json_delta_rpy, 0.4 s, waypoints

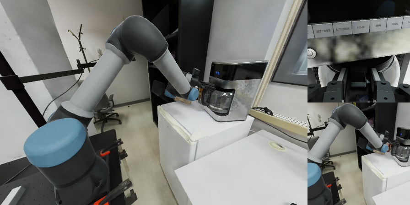R 770 138 202, 75 -55 -37, -59 -81 -1, 28. Camera 162 -291 416, 35 84 -42, 91 -41 -7

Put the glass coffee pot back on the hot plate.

{"arm": {"position": {"x": 1.4, "y": -0.6, "z": -9.8}, "rotation": {"roll": -0.1, "pitch": 0.9, "yaw": 0.0}, "grip": 0.80}}
